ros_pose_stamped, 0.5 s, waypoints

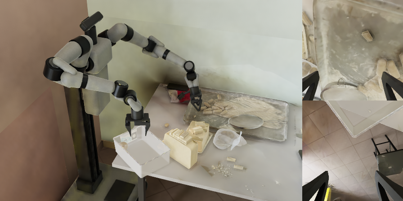R 359 -296 274, 7 -13 -99, 92 38 1, 66. L 521 270 91, 33 -15 -93, -23 94 -23, 89. Camera 849 -1448 1317, -29 77 -56, 94 35 0
right_pose: {position: {x: 0.3589, y: -0.2957, z: 0.2741}, orientation: {x: 0.555, y: 0.829, z: -0.037, w: 0.064}}
right_gripper: {position: 0.0658}
left_pose: {position: {x: 0.5205, y: 0.2697, z: 0.0910}, orientation: {x: -0.134, y: 0.974, z: -0.098, w: 0.155}}
left_gripper: {position: 0.0893}

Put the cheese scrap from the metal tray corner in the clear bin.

right_gripper: {position: 0.0663}
left_pose: {position: {x: 0.5076, y: 0.2692, z: 0.0676}, orientation: {x: -0.032, y: 0.989, z: -0.021, w: 0.145}}
